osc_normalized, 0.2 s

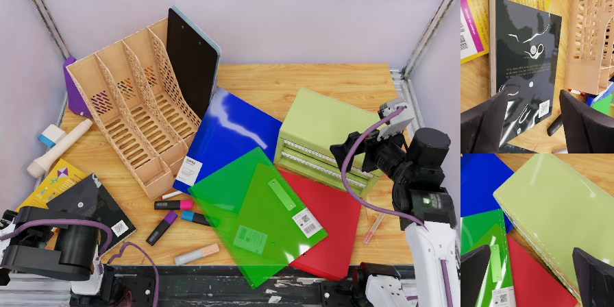R 284 -253 269, 86 42 -31, 40 -91 -12, 91. L 139 461 107, 85 -2 -52, 45 -48 75, 55. Camera -167 7 972, 51 1 -86, 2 -100 -1

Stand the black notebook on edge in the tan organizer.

[0.000, 0.000, 0.000, 0.000, 0.000, 0.000, -1.00, -0.057, 0.029, -0.064, -0.097, -0.062, 0.125, -0.19]
